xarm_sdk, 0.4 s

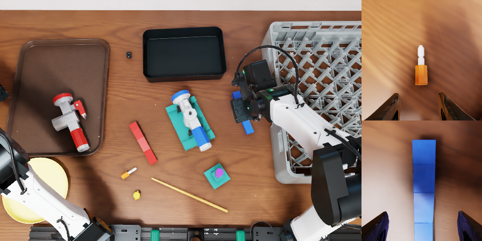R 367 -148 55, 30 7 -95, 28 -96 2, 59. L 426 640 47, 56 43 -71, 60 -80 0, 32. Camera 29 38 898, 34 1 -94, 1 -100 0
right.set_servo_cartesian([367.2, -147.7, 55.5, 179.0, -17.8, 16.4])
right.set_gripper_position(558)
left.set_servo_cartesian([426.3, 640.0, 46.6, 179.8, -45.0, 37.2])
left.set_gripper_position(301)

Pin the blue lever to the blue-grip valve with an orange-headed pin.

right.set_servo_cartesian([372.2, -147.5, 42.0, 179.1, -17.9, 16.4])
right.set_gripper_position(560)
left.set_servo_cartesian([434.4, 646.8, 36.3, 180.3, -45.2, 37.3])
left.set_gripper_position(297)
